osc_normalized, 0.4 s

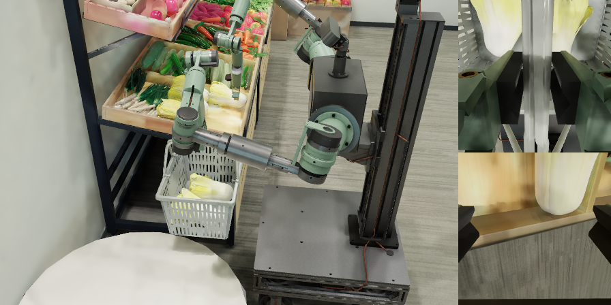R 350 -463 361, 4 -46 -89, -3 -89 46, 74. L 415 75 415, -9 0 -100, 0 -100 0, 18. Camera 109 1551 1407, 11 -82 -56, -99 -14 0

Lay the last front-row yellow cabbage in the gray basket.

[0.008, -0.225, -0.118, -0.032, -0.020, -0.001, -1.00, 0.000, 0.000, 0.000, 0.000, 0.000, 0.000, 1.00]
